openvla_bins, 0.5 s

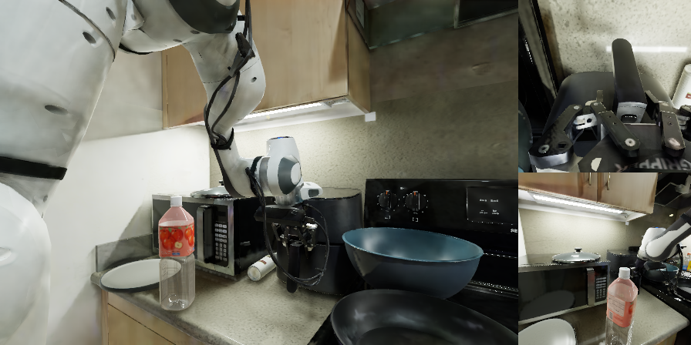R 117 236 740, 19 95 25, -82 1 57, 57. Camera 316, -1 -100 0

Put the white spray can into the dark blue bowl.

114 89 123 131 126 129 165
